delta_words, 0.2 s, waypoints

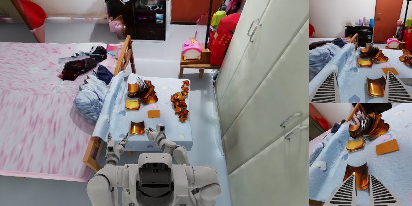R -81 1260 605, -44 60 67, 87 48 14, 32. L -270 1139 516, 2 35 94, 100 -2 -1, 119. Camera 1381, -2 83 56, 100 2 0

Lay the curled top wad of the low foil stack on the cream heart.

R right 0 open 2
